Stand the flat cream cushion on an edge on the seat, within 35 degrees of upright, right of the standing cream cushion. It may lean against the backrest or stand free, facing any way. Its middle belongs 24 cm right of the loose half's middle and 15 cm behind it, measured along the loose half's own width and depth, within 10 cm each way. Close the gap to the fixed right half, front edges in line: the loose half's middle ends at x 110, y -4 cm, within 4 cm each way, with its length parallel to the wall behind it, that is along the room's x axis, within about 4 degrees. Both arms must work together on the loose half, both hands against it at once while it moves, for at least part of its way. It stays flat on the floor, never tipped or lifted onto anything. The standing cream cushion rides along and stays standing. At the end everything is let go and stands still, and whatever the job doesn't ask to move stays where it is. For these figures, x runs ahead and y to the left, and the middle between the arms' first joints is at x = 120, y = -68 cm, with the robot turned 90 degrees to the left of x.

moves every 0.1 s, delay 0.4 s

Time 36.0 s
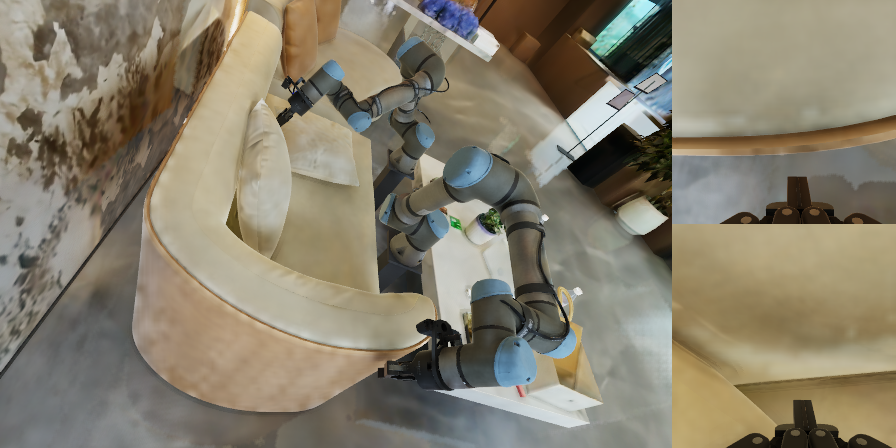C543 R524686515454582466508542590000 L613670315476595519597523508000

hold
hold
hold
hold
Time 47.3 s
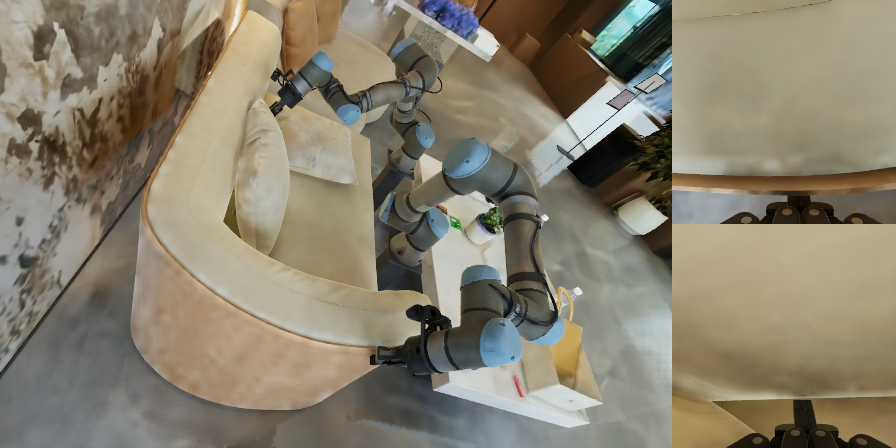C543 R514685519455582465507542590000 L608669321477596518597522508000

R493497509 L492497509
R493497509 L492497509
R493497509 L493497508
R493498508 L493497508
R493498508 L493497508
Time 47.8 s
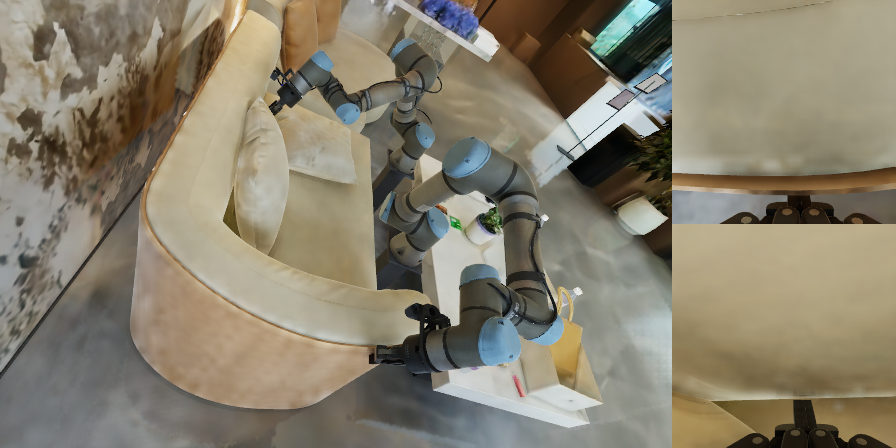C543 R514685520455582465507542590000 L607669322477596518597522508000

R493497509 L492497509
R493497509 L492497509
R493497509 L492498509
R493497509 L493498508
R493497508 L493498508
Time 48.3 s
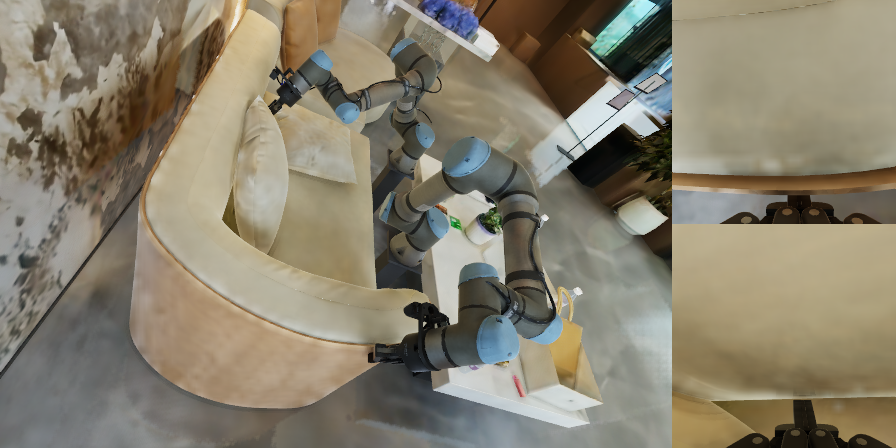C543 R513685520455582465507542590000 L607669322477596518597522508000

R493497509 L493498508
R493497509 L492498509
R493497509 L492497509
R493497509 L492497509
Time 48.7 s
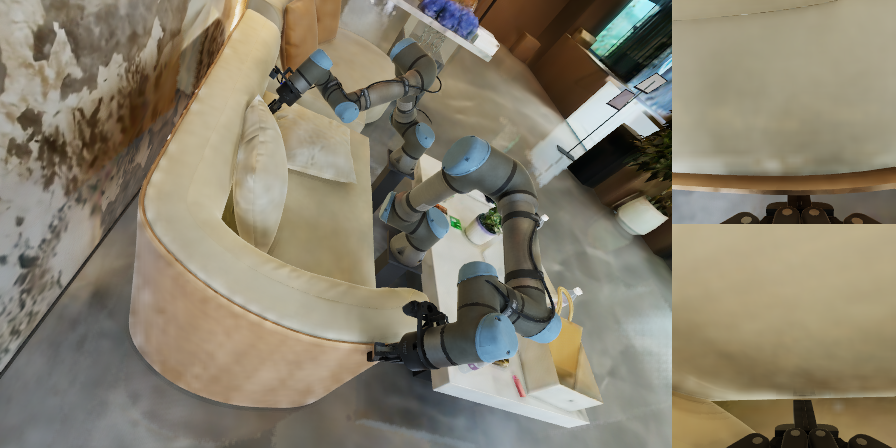C543 R513685521455582465507542590000 L606669323477596518597522508000

R493498509 L493498509
R493498509 L493498509
R493497509 L493498508
R493497509 L492498508
R493498509 L492498509
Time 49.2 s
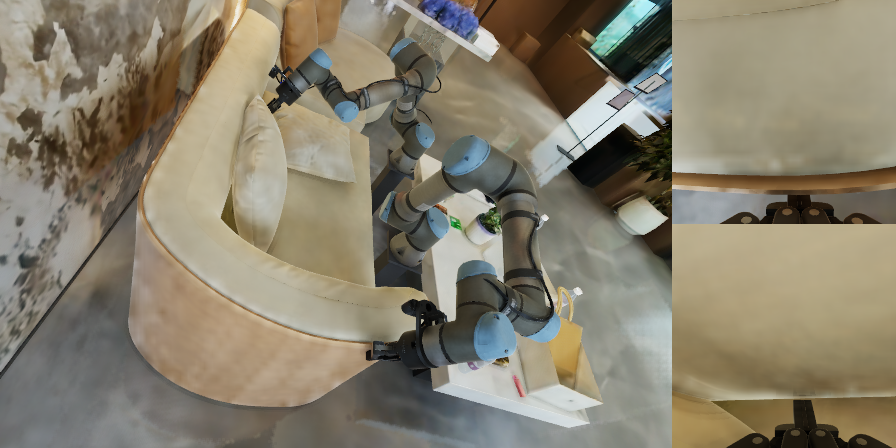C543 R512685522455582465507542590000 L606669323477596518597522508000

R492498509 L492497509
R493498509 L493497509
R493497509 L493497508
R493497509 L493498508
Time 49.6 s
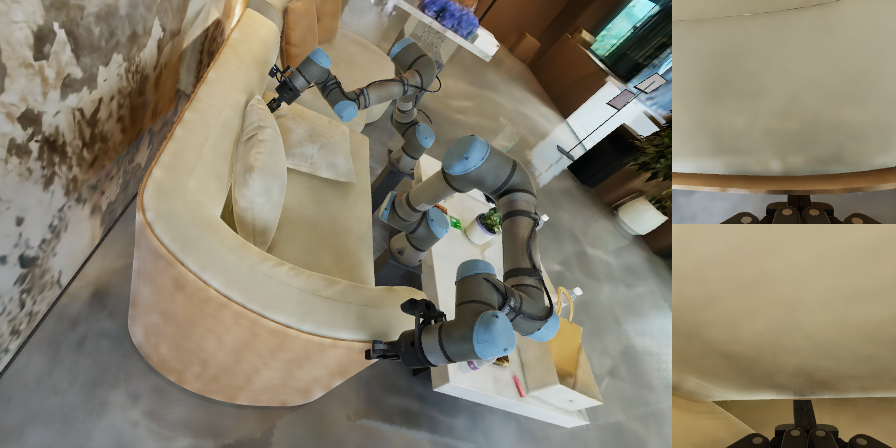C543 R512684522455582465507542590000 L605669324477596518597522508000

R493497509 L493498508
R493497509 L493497509
R493498509 L493497509
R493498509 L493497508
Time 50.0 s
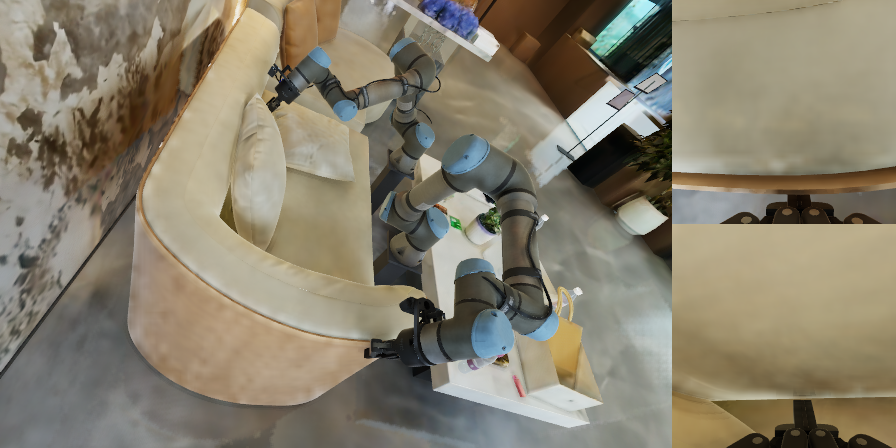C543 R511684523455582465507542590000 L604669324477596518597522508000

R493498509 L493497508
R493498509 L493497508
R493497509 L493497508
R493497509 L493498508
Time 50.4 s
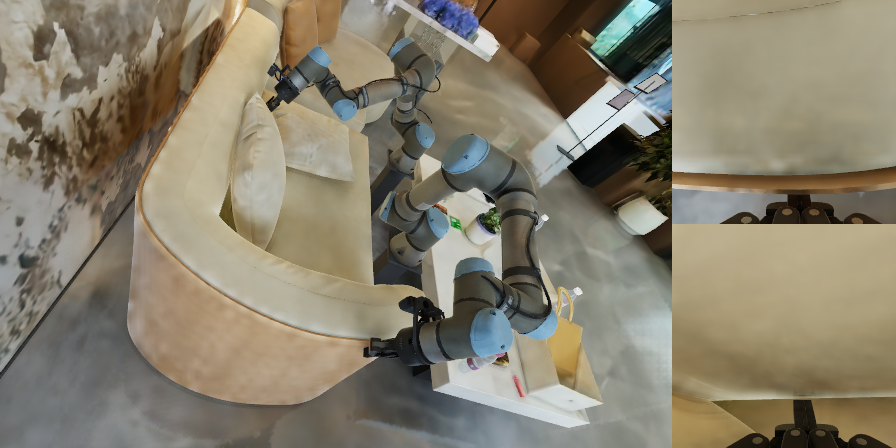C543 R511684523455582465507542590000 L604669325477596518597522508000

R493498508 L494498508
R493498508 L494498508
R493499507 L494499507
R494499507 L494500507
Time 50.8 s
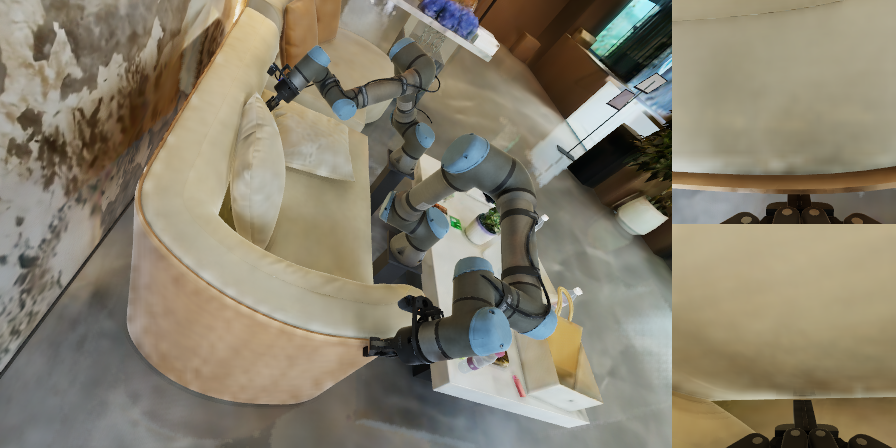C543 R511684524455582465507542590000 L603669325477596518597522508000

R500500500500500500500 L500500500500500500500
hold
L500500499
R501501500 L500500499
L500500498
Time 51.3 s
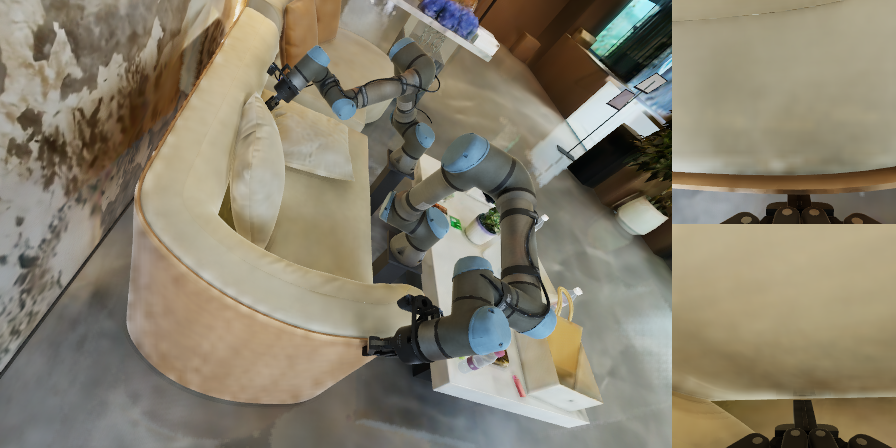C543 R511684524455582465507542591000 L603669325476596518597522508000

hold
hold
hold
hold
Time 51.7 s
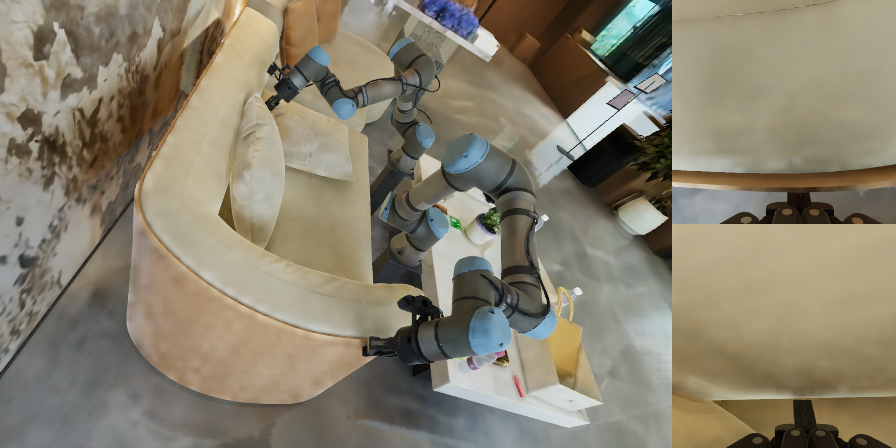C543 R511684524455582465507542590000 L603669325477596518597522508000

hold
R499499502 L500499500
R498498503 L499499501
R498498504 L498499502
R498497503 L498499502
R497497504 L498499503
R497497504 L498499502
R496497504 L497499503
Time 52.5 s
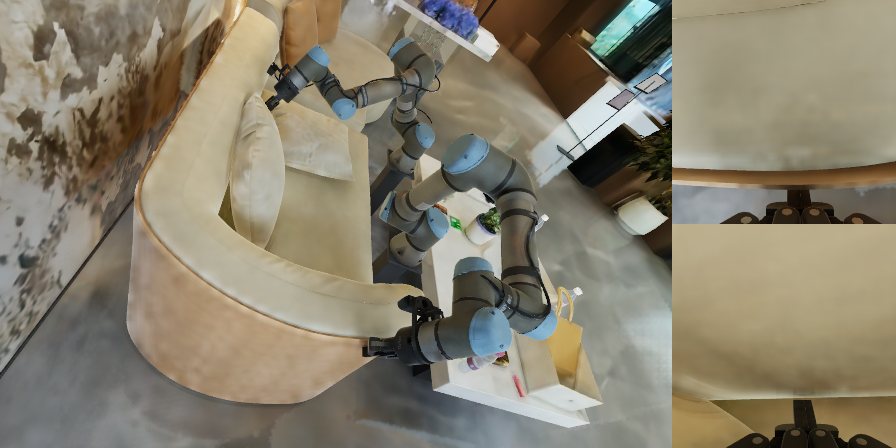C543 R511684525455582465507542591000 L603669325477595518597522508000

R495497505 L497499503
R495497506 L496498504
R494497506 L496498505
R494496507 L495498505
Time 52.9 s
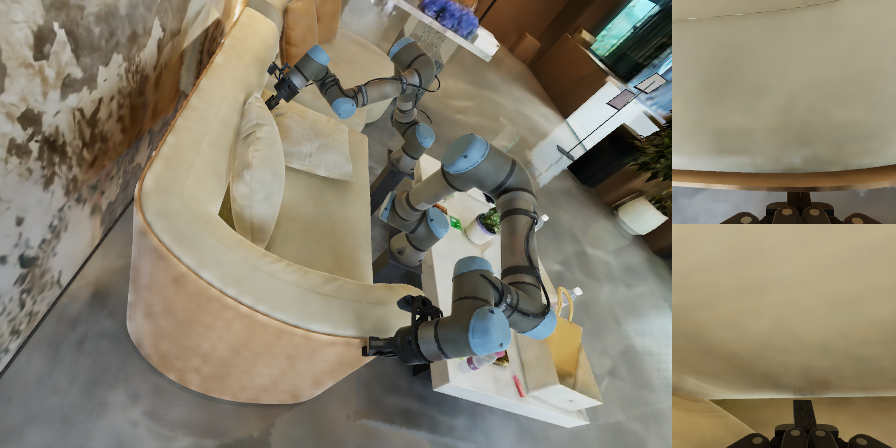C543 R511684525456583465507542591000 L603669325477596518597522508000

R493496508 L495498506
R493496508 L494498506
R492496509 L493498507
R492496509 L493498507
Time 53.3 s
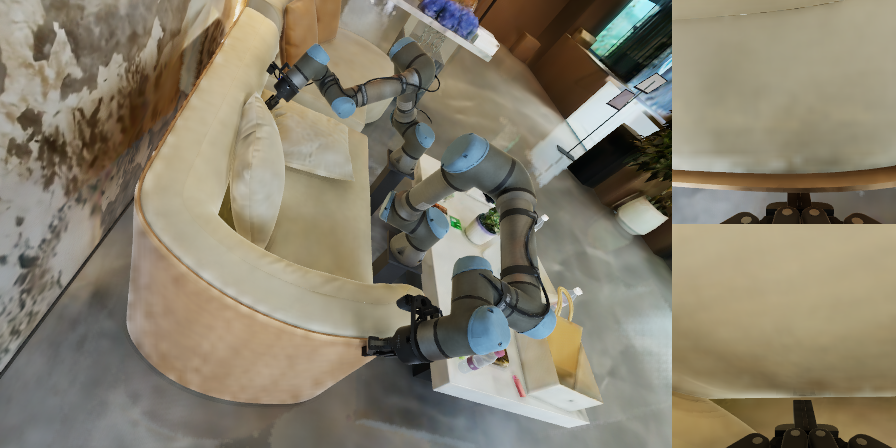C543 R510684525456583465507542590000 L603669325477596518597522508000

R491496510 L492497508
R491497510 L493497508
R491497510 L493497509
R491497510 L493498508
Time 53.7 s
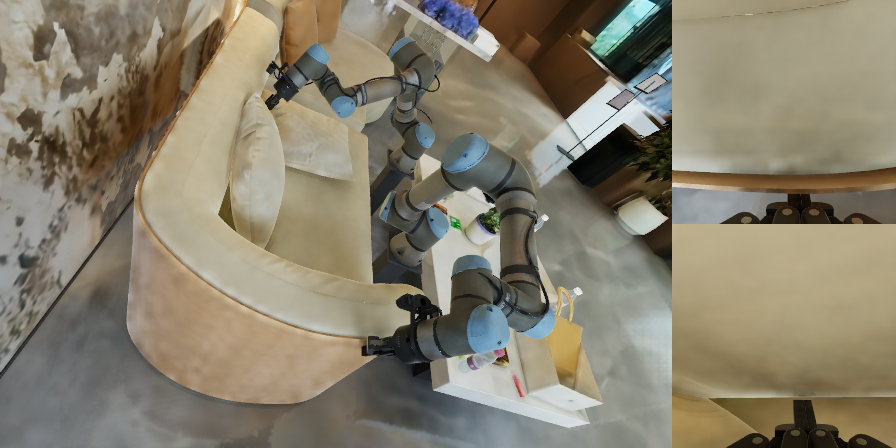C543 R510684525457583465506542590000 L602669325477596517597522508000

R491497511 L493498509
R492496511 L493498508
R492496511 L493497508
R492496511 L493497508
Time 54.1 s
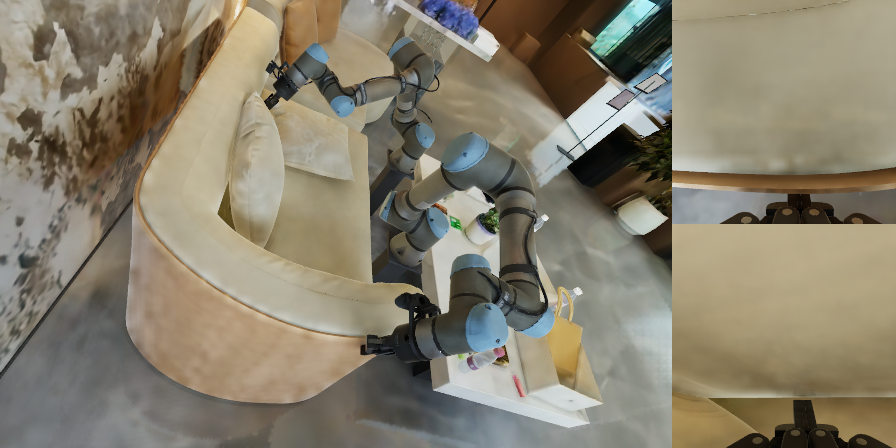C543 R510684526457583464506542590000 L602669326477596517597522508000

R491496511 L493498509
R491497511 L493498509
R491497510 L493498508
R492497510 L493498508
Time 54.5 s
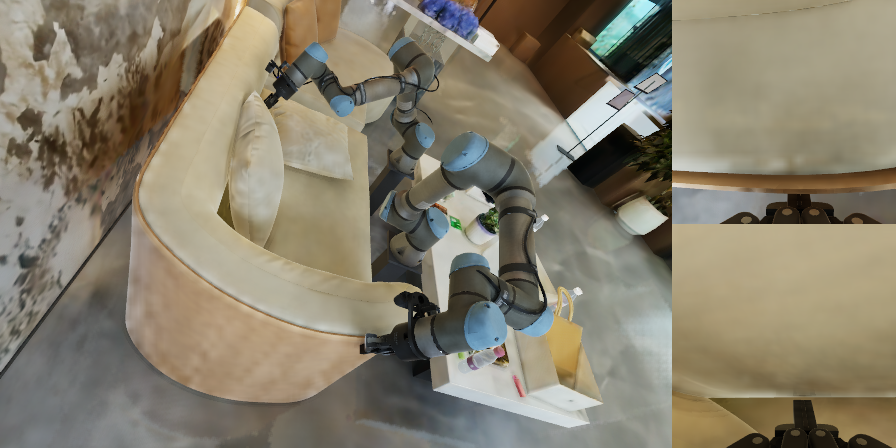C543 R509684527457583464506542590000 L601669326477596517597522508000

R492497510 L493498508
R492497511 L493498509
R492497511 L493498509
R491497511 L493498509
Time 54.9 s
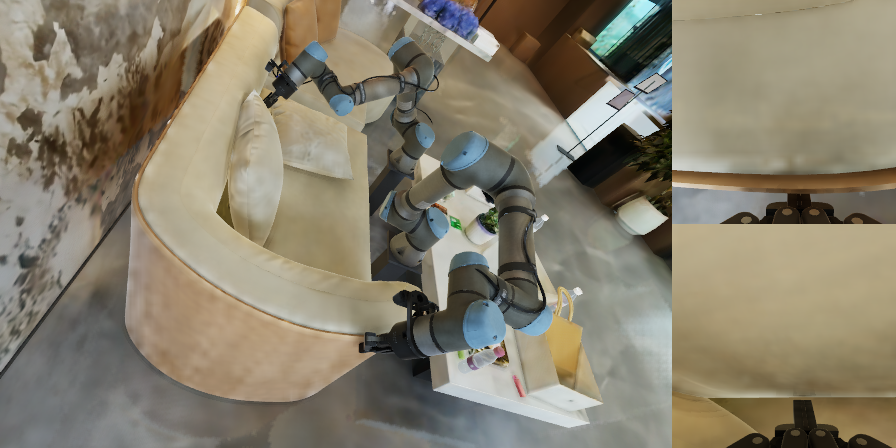C543 R509684527457583464506542590000 L601669327477596517597522508000

R491497510 L493498509
R492497510 L493498509
R492497510 L493498509
R492497510 L493498509
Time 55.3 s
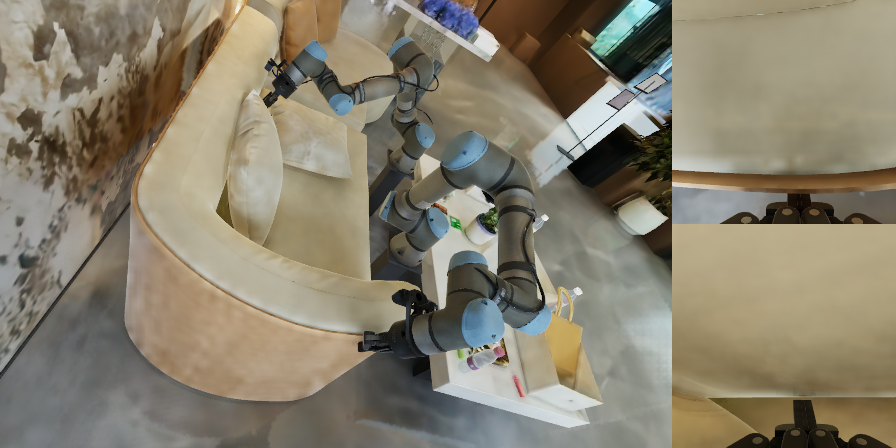C543 R508684528456583464506542590000 L600668327477596517597522508000

R492497511 L493498509
R492497511 L493498509
R492497511 L493498509
R492497511 L493498509
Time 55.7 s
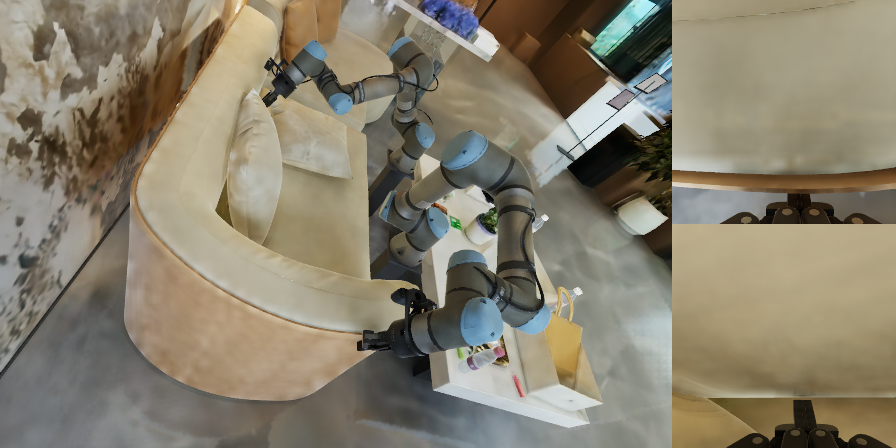C543 R508684529456583464506542590000 L599668328477596517597522508000

R492497510 L493498509
R492497510 L493498509
R492498510 L493498508
R492498510 L493498509
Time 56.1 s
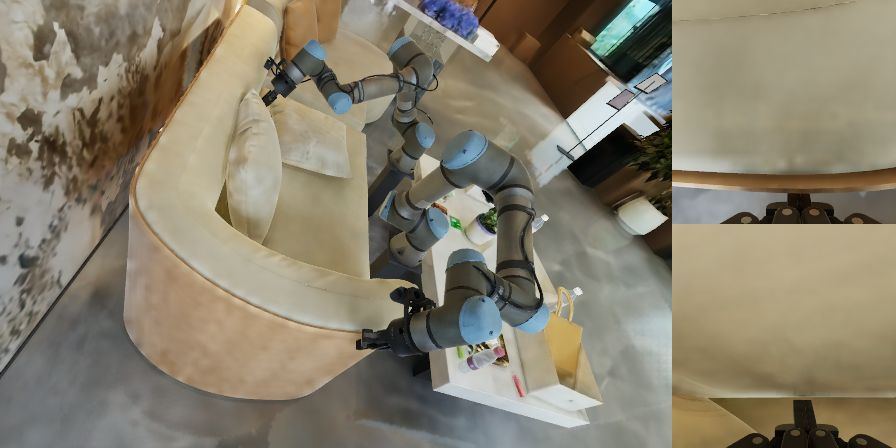C543 R507684529456583464506542590000 L599668328477596517597522508000

R492497510 L493498509
R491497511 L493498509
R491497511 L492498509
R492497511 L493498509
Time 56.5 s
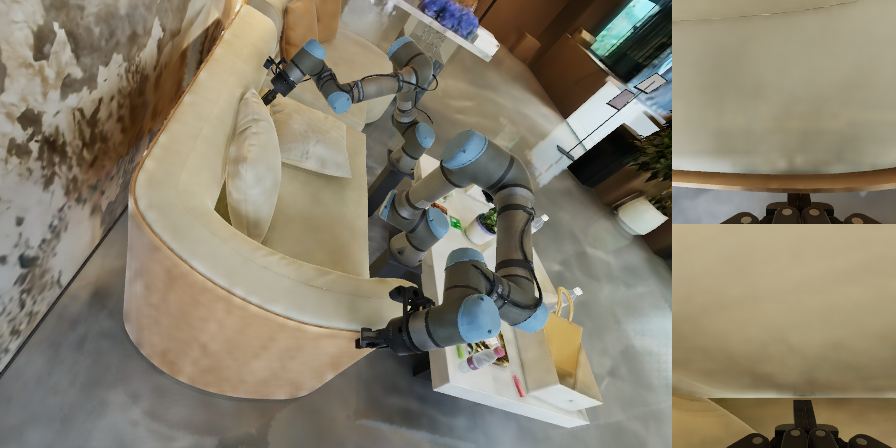C543 R507684530456583464506542590000 L598668329477596517597522508000

R492497511 L493498509
R492498510 L493498509
R492498511 L493498509
R492498511 L493498509
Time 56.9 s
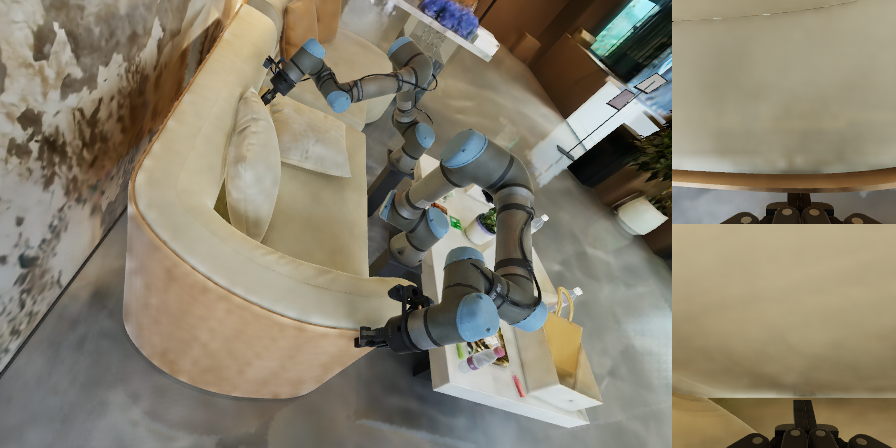C543 R506683531456583464506542590000 L598668329477596517597522508000

R492498511 L493498509
R492498511 L493498509
R492498511 L493498509
R492498511 L493498509
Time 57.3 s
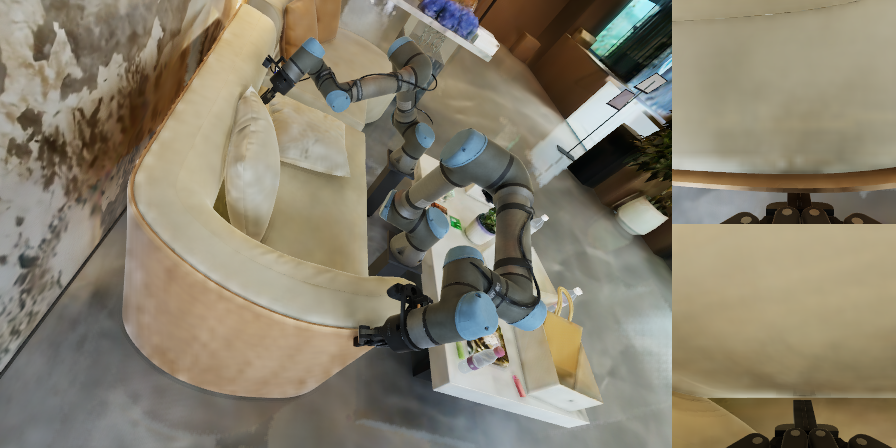C543 R506683531456583464506542590000 L597668330477596517597522508000

R492498511 L493498509
R492498511 L493498509
R492498511 L493498509
R492498511 L493498508
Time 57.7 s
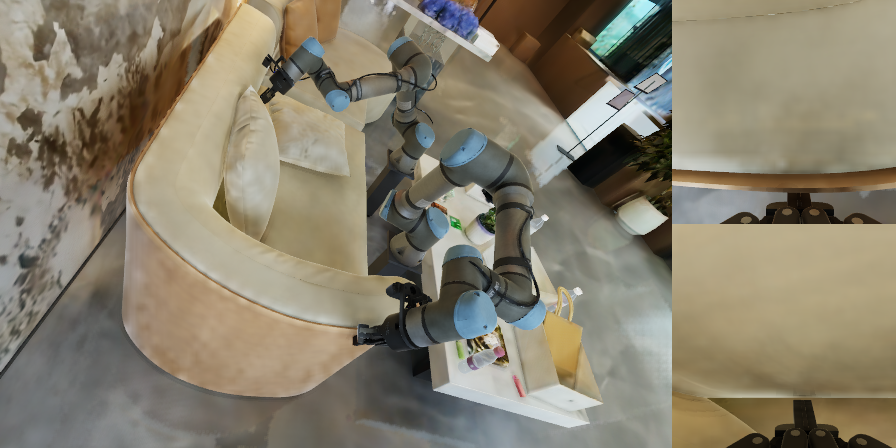C543 R505683532456583464506542590000 L597668330477596517597522508000

R492498510 L493498508
R493498510 L494498508
R493498509 L494499508
R493499509 L495500508
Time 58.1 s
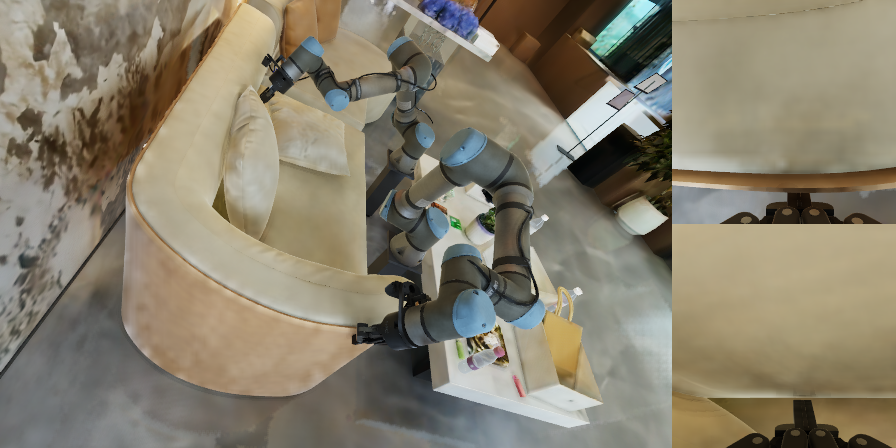C543 R505683532456583464506542590000 L596668331477596517597522508000

R493499509 L495500508
R500500500500500500500 L500500500500500500500
hold
R501500500 L500500499
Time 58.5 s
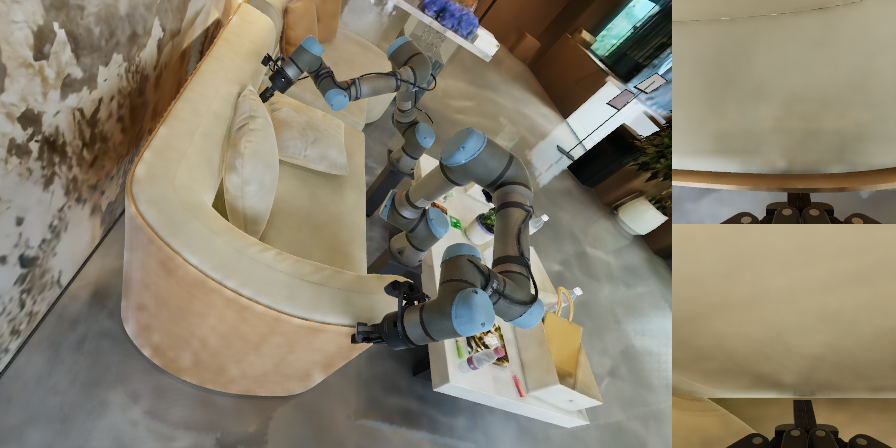C543 R505683533456583464506542590000 L596668331477596517597522508000

R501500500
hold
hold
hold
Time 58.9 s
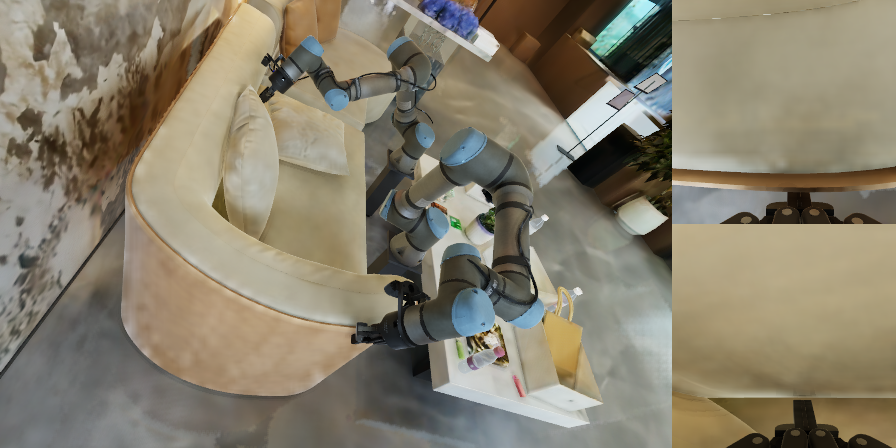C543 R505683533456583464506542590000 L596668331477596517597522508000

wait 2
R501502497 L494501499500501500500
R501504494500501501500 L489502497500502500500
R501506491500502501500 L484503496500503500500
R500507491500503501500 L484503496501503500500
R500508491 L484503497501503500500
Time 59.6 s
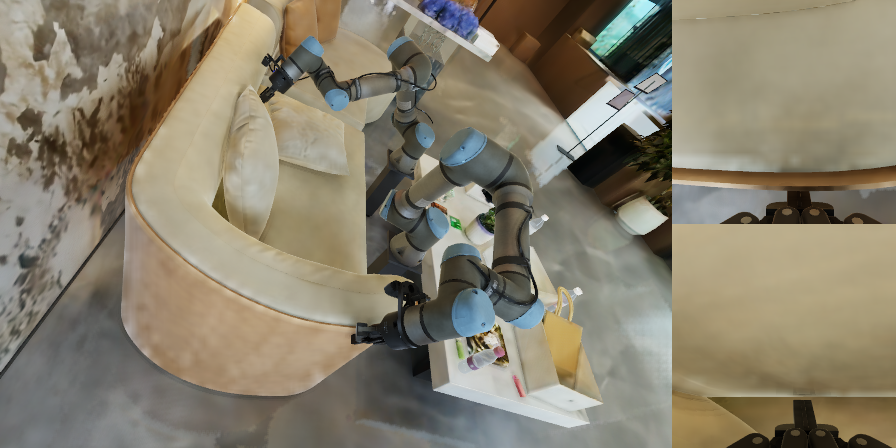C543 R505683533456583464506542590000 L595668331477596517597522508000

R500509492501502501500 L484502496501503501500
R501508494 L488502497
R500505497 L488501498500503500500
R499504499 L487501500500503500500
